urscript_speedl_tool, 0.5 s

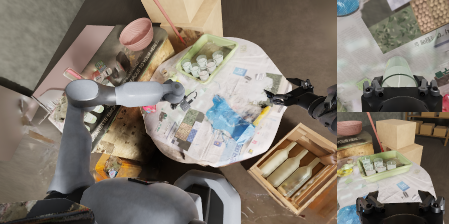R 212 597 340, -30 47 83, 94 0 35, 89. L -241 806 447, -20 94 29, -83 -1 -56, 69. Camera 868, -33 84 42, 93 37 0

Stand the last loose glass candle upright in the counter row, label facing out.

speedl(in_tool([0.000, 0.000, 0.000, 0.00, 0.00, 0.00]), a=5) # right
rq_move(0) # right
speedl(in_tool([-0.031, -0.012, 0.002, 0.07, -0.05, 0.05]), a=5) # left
rq_move(123) # left
